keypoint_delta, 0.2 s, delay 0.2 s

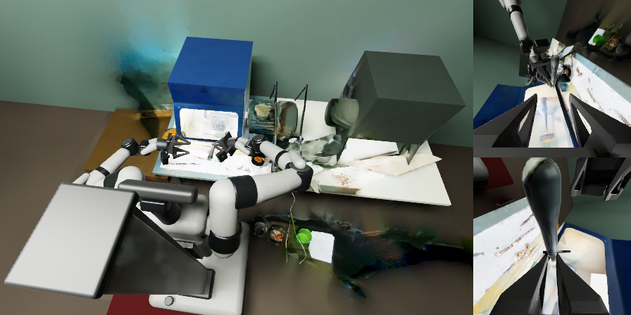R -105 906 625, -82 49 28, -38 -85 37, 13. L -227 866 581, 98 22 0, -21 93 -30, 54. Camera 1112, 0 85 52, 100 0 0

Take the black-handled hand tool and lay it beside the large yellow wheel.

R493503498490479510503500503 L516511514505487494499496494
